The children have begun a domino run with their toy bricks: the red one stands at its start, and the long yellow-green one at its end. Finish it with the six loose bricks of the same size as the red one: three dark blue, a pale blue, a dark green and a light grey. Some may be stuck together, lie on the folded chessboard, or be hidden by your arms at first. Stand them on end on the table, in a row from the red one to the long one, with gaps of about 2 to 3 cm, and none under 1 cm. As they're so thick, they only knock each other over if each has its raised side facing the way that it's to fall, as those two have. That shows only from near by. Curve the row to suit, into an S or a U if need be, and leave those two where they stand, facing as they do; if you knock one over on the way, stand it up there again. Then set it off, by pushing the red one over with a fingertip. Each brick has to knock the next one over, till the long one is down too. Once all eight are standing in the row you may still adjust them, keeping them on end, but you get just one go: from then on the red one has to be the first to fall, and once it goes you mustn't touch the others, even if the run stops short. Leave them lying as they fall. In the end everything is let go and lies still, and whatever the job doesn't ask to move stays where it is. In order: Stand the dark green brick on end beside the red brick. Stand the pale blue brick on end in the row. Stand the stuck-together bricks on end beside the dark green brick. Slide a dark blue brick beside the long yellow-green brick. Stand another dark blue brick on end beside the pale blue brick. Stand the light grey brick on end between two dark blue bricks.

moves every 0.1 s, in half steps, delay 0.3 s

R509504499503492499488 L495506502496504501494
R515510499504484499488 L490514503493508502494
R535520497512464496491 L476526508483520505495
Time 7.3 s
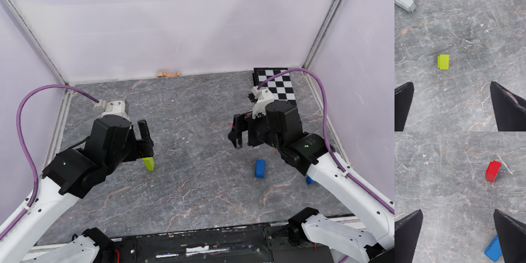C558 R531661351455553572589519542084 L454651335508560579598482503084

R548518496521446495500 L461536514478530509500
R570518501532438492500 L429558528467534516500
R579518504541432491500 L410572534460536522500
R592524511547434487500 L392578541457536527500
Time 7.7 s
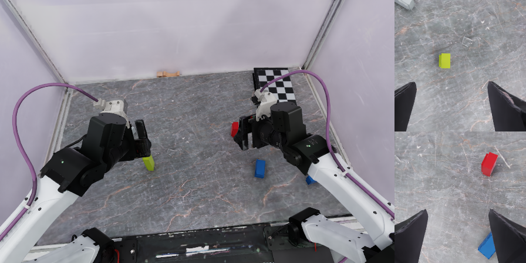C558 R538667351452556567587518546072 L450654337510565576599483502078

R599526514550434484500 L387572543456538529500
R600534512543438486500 L388560548460538524500
R596546504535440491500 L384558546459536520500
R586542496524446498500 L385560544459530513500
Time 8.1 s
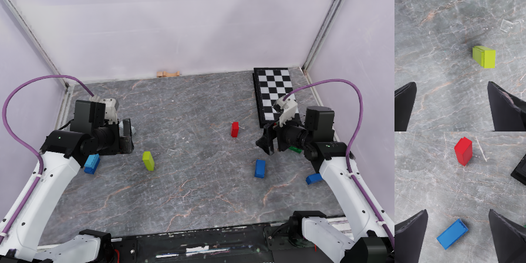C558 R558674354443551564577507563072 L432669342506584555600495497078

R578524500522450504500 L385560542457526508500
R573510504521454505500 L399550539462522506500
R570506506518458509500 L412542535469518504500
R562506505516466510500 L436528524478512501500
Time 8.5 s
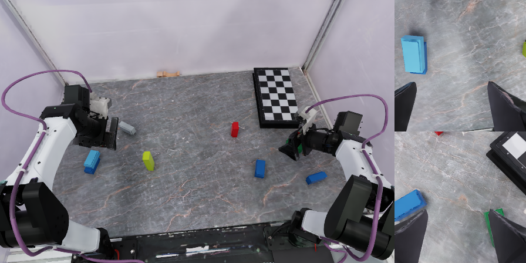C558 R580687355433551554564502577072 L411683351503596529599501487078

R556504505512472513500 L454520518485508501500
R537498504508482513500 L470506508491504501500
R526496505505490515500 L482496502496504501500
R506488502504494512500 L485490499
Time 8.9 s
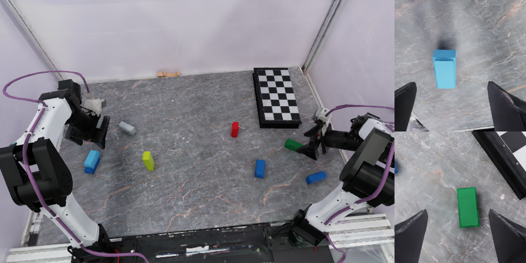C558 R594693358426549545552500585072 L402691356504598517599499483078

R498480499505498510500 L487486500
R494476500503500510500 L487486502
R493476502503500510500 L487486502
R493476502503500510500 L489488502
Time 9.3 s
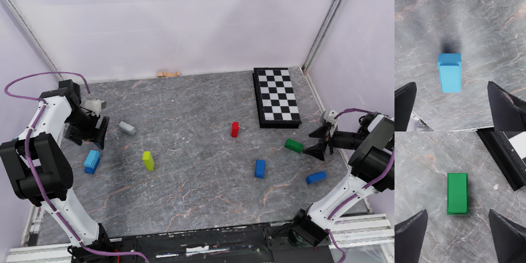C558 R597695358423548543549500587072 L401691356504599515598499481078

R495476502503502510500 L494496500
R495478502503502510500
R494484500501502509500
R496490501
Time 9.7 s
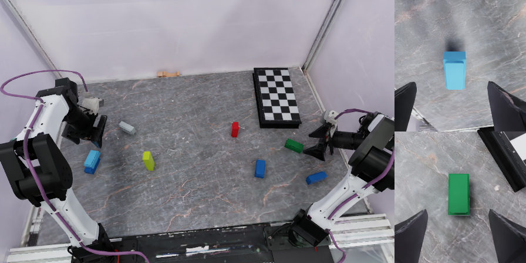C558 R596693359423547543548499588072 L400689356503599516598500481078

R497496501
hold
hold
R500504500
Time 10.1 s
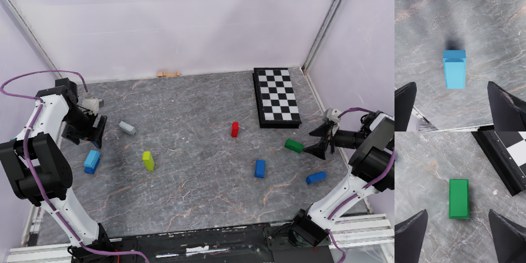C558 R596692359421544544549500587072 L400690356504599515598499481078

hold
hold
hold
R492510510498500493506 L498498489486498504500
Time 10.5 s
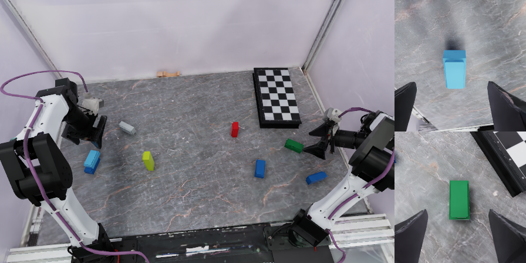C558 R596692359421543544549501587073 L400690356504599515598499481078

R484516520498500489506 L493498476470498506500
R475538534497500484500 L490506463449498512500
R466554537498500480500 L493518447433498517500
R472564524498498482500 L500554451440498513500
R488566511499500485500 L509582463457498508500
R500556500498502489500 L512576466471498503500
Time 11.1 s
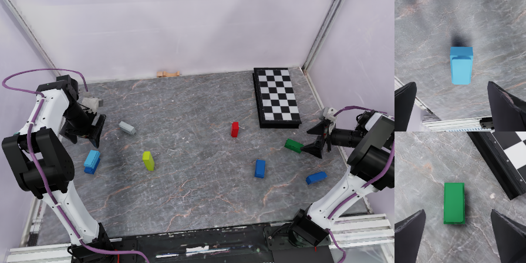C558 R591697363422546542548501588077 L396692356498600497598501482078

R499556491494502494500 L513562469481498500500
R498546489491500495500 L512540477489498500500
R500534489491500495500 L511524481493498502500
R501522490493500495500 L512514485493498502500
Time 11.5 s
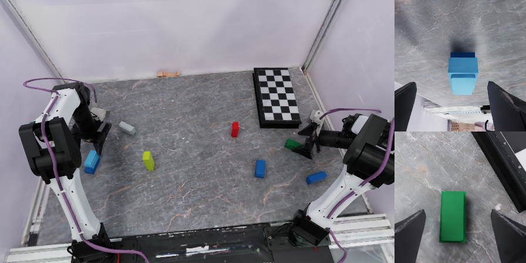C558 R589703364423547543548498588077 L397702352497598483598500481078

R501518490494500494500 L512510485493498502500
R500518489494500494500 L512510483494498500500
R500518489493500495500 L512510483494498500500
R500516489493500495500 L512508485494498500500
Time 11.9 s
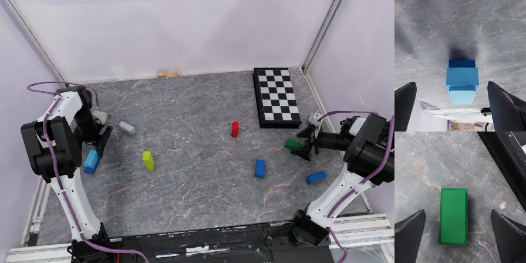C558 R590705364423547543548499588077 L397704352497598483598500481078

R500510494 L508502490
R499506496 L504500495
L501500496
L499498496
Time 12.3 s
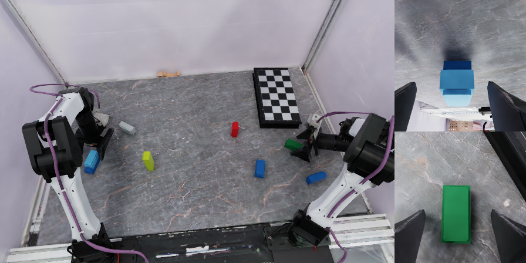C558 R590707363424550542548500588077 L398705351497598481598500482078

hold
hold
hold
hold
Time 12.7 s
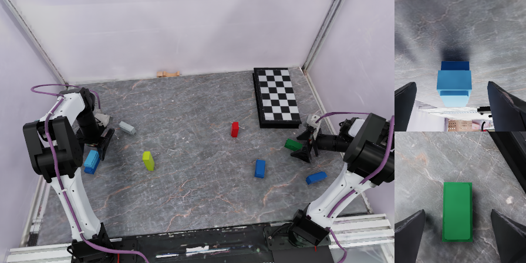C558 R590707362424551541548501588077 L398705351497598480598500482078

R499498502502500501460 L499498497500500500460
R499498502502500501460 L501498498500500500460
R498476499498498499460 L503478499500502500460
R498456499497498497481 L502456501501502498481
R464446487486482480486 L522440504519514494486
R435438479480464461490 L540428514541524491490
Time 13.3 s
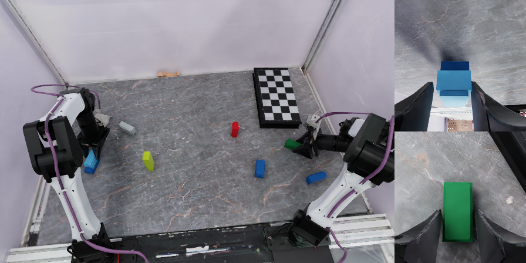C558 R590707362424551541548502588033 L399705350497598479598499482033

R398436481479448444490 L570422501560536485490
R384442480481442438490 L592420496571546478490
R386456481485444433490 L610432490576552471490
R393462484488446430490 L618442489576554465490
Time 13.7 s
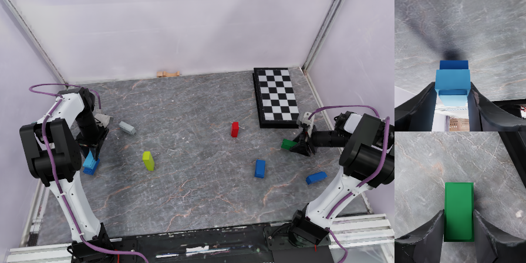C558 R580701360426562525534502594031 L402698346497599487597500476031

R400466490499450425490 L629450484577558457490
R401462497506450424490 L638446483577560451490
R406464507515454421490 L647442486579562443490
R411464518520458418490 L652438490579564439490
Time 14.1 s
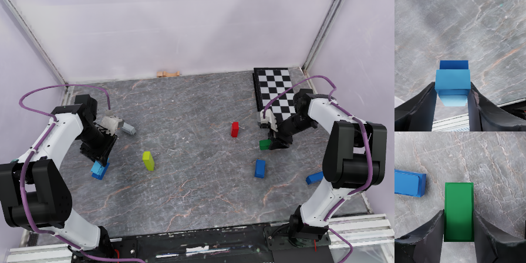C558 R554696358448586495494502600031 L421688334513597519587498451031

R423480532526466414490 L654438497578564434490
R433490540529474411490 L656436502578566430490
R452498553534488408490 L656432508575566427490
R467496565539500408490 L657426513576566423490
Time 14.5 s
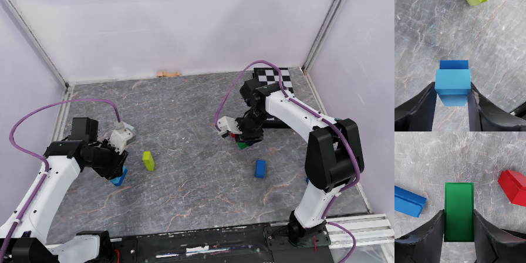C558 R533691359483598495465499594031 L440683326544580541571497430031

R487498567535514417490 L648428512567562424490
R503500565533522425490 L640434507561558424490
R514498556526524439490 L613444506547548438490
R516494546522520450490 L590452504537538449490
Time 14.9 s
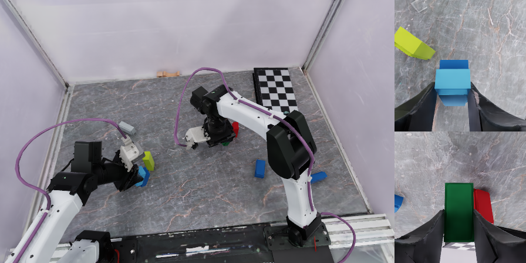C558 R521695365517598507459501591031 L456682323572554543552498415031

R515494537517516464490 L563454507528528463490
R510494531516510474490 L545460505523522472490
R509504518509504480490 L533468503518518479490
R509514510506500483490 L526476499514516484490
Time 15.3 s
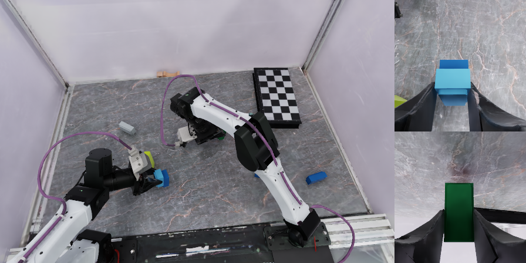C558 R519699373539591512469500595031 L469683321588532534537496407031

R511510506505498487490 L522478497511514487490
R509500505506498489490 L518474498513512488490
R508496507506498489490 L515472499512512489490
R506494506505498491490 L515474501512512489490
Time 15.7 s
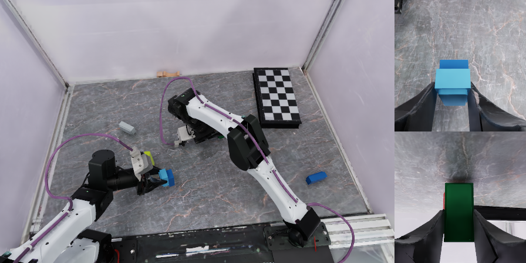C558 R519702375544589512472501596031 L471684321591527532534496406031

R506494508505498491490 L513474500512510491490
R506494508505496491490 L513474500512510491490
R504494506505498491490 L510476501511508493490
R502492505504498495490 L508480501510506495490
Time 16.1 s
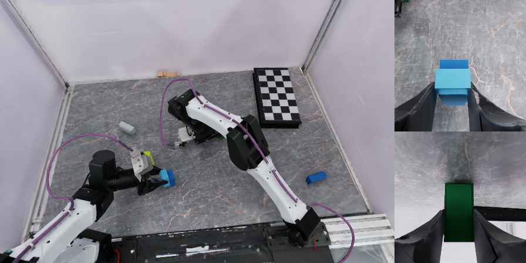C558 R519702375545588513472501596031 L472683321592525531532496406031

R501492503 L506488502508504496490
R501494503 L503492503
R502494501 L499498502
R500496500
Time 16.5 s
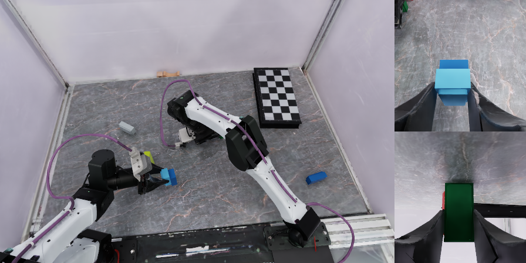C558 R519702375547587515471500596031 L473680321593521528529499404031

L497504501
L497504501
L497504501
L498504499
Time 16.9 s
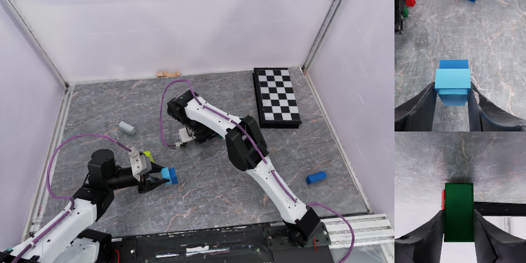C558 R520702376548587515471500596031 L474680321594520528529500404031

L500504500
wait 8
R499504502
R499510502501500503490
R500512500
R502516501
R502510501
R497508501
R496508501
R496508501
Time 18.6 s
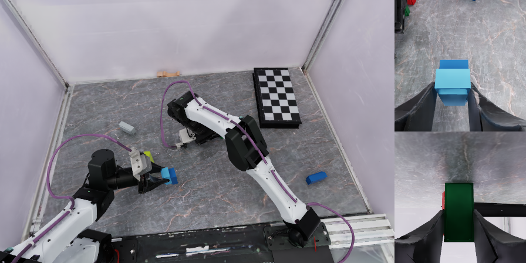C558 R520703375548586515471500596031 L473680322594521529529500404031

R497508501501500503533
R497508501501500503533
R498506499501500503527
hold
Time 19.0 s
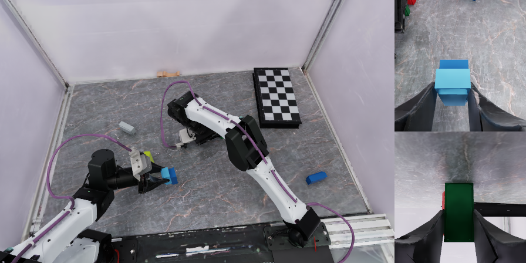C558 R520703375548586515471500596036 L473680322594521529529500404031

R498496499
R497490501
R500490500
R493478495496500511500
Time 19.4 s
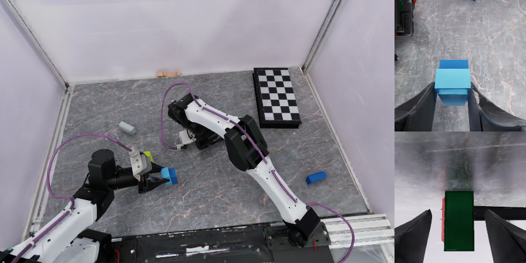C558 R520705375548586515471499596063 L473680322594521529529500404031

R487470493490500522500
R474448483480502546500
R462432476473504565500
R472424482477524577500
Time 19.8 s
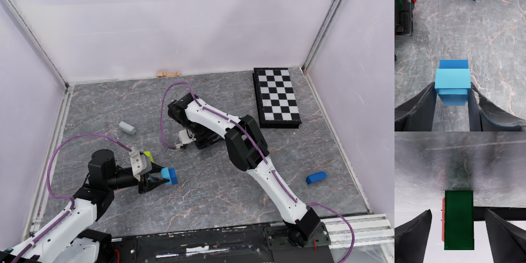C558 R519704375545588514471499596063 L473680322594521529529500404031

R483424488483546579500
R496444492491562575500
R505466491495572568500
R507488486499574563500
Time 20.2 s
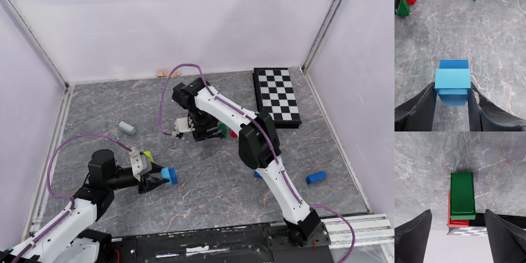C558 R516690373514599505481498598063 L473680322594521529529500404031

R501492490507572560500
R500492494514572558514
R500492500519572555514
R506492502523572555510
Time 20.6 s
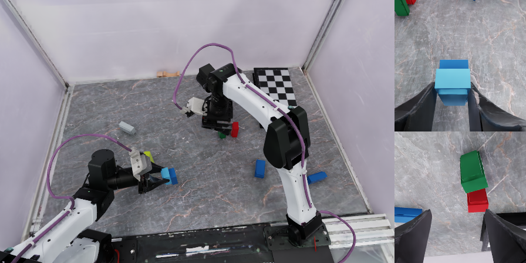C558 R523685369489599503517499599063 L473680322594521529529500404031

R507494505528574554500
R514494503531576551500
R515492505536580549500
R524492504541584546500
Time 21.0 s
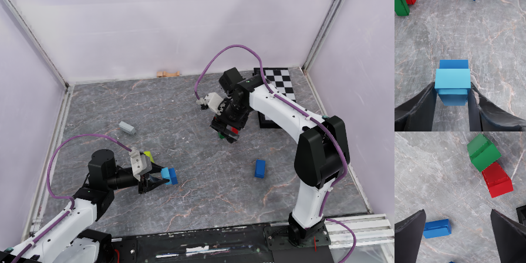C558 R531685361471594520554498584077 L473680322594521529529500404031

R534492506544590543500
R549496500549596536500
R558494499552600533500
R560498493555598526500
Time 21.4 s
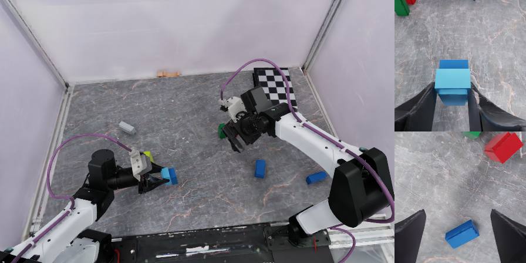C558 R536686353466584542578500563077 L473680322594521529529500404031

R559498489554594521500
R555500488552588514500
R558502486551584512500
R551504488546576508500
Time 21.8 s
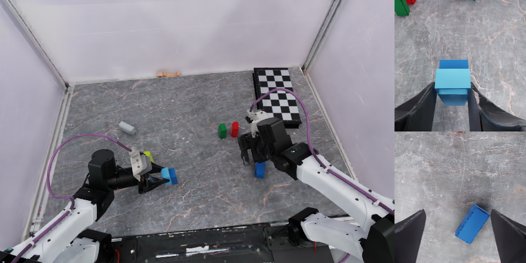C558 R546689344484567572598500522077 L473680322594521529529500404031

R547504487544570507500
R536506494538560507500
R527510495536550506500
R519524500527538503500
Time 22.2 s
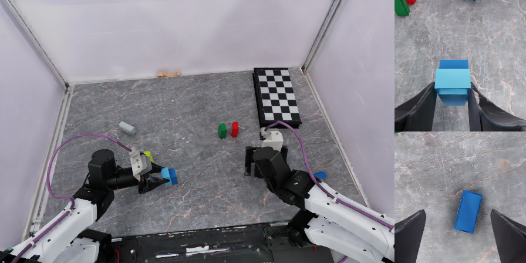C558 R550692338502555584600500497077 L473680322594521529529500404031

R509536503519526500500
R505538510515516501500
R500534511512510502500
R498526512512508502500
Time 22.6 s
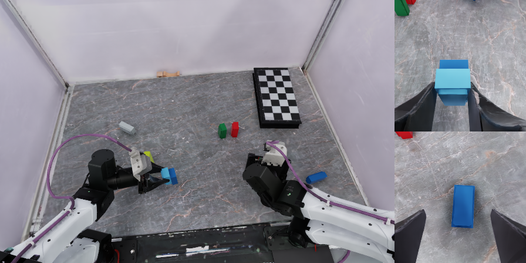C558 R552697335515547587598502482077 L473680322594521529529500404031

R498524512511508500500
R500520513509508499500
R502518511509506499500
R506516508508506496500
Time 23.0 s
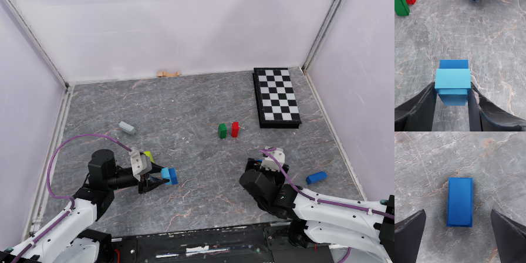C558 R552702335516546587598503481077 L473680322594521529529500404031

R511520506506506494500
R511514506505506493500
R511508506505506493500
R506498508506506496500
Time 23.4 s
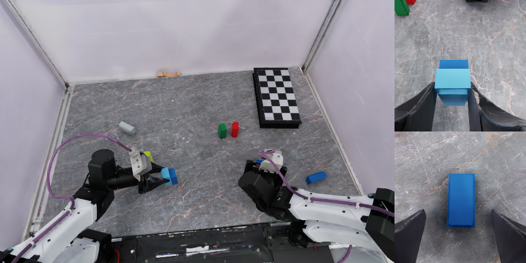C558 R552706335516546587598503481077 L473680322594521529529500404031

R508498507506506494500
R508500507506506494500
R508500507506506494500
R506498506506506496500
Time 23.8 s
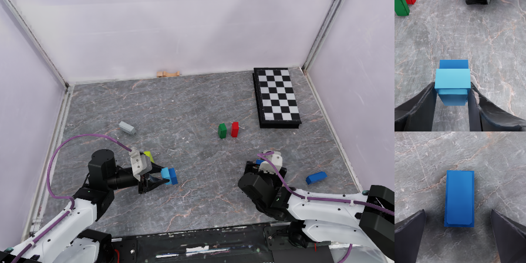C558 R553707335516546587598502481077 L473680322594521529529500404031

R505498504503504497500
R503498503
hold
hold
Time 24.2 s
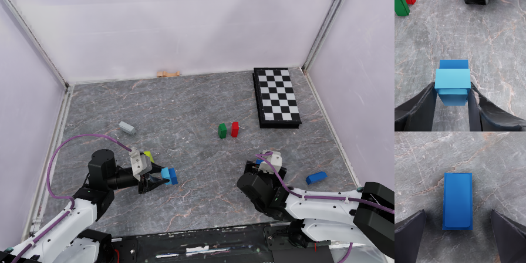C558 R554707336519544588598500479077 L473680322594521529529500404031

hold
hold
R500500500500500500460
R500500500500500500460
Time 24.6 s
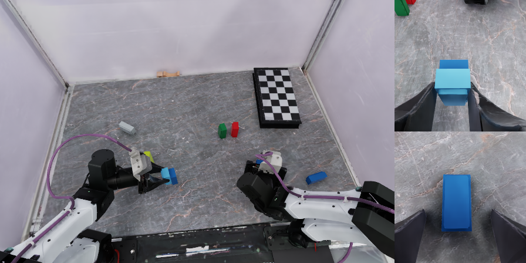C558 R554707336519544588598500478077 L473680322594521529529500404031

R496484499498498499460
R492470497495494496482
R469462498482466496487
R442458497468438495490
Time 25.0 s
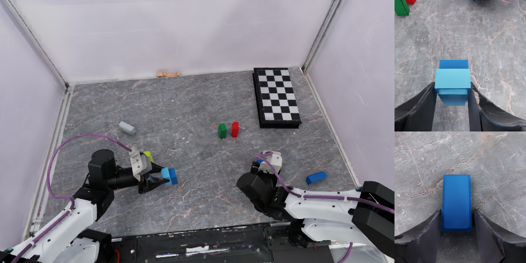C558 R554707336520544588598500478033 L473680322594521529529500404031

R424464499460412494490
R418472499454398492490
R418482497453392490490
R419484495453390488490
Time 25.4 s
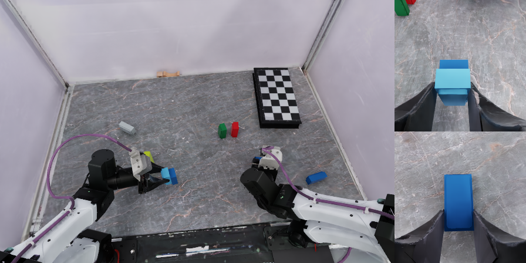C558 R549699338502552586600501497031 L473680322594521529529500404031

R422484494454392486490
R426484493455394484490
R431484493456398480490
R437482493457400478490
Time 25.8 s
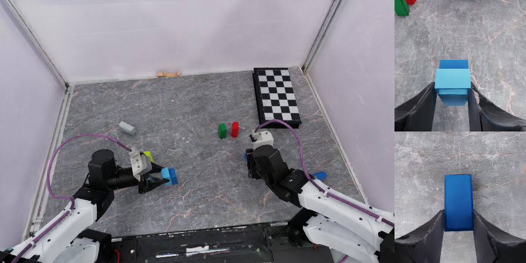C558 R544697341479568570595498530031 L473680322594521529529500404031

R443482493460402475490
R450482493461404472490
R456482493463406468490
R458480494464406464490
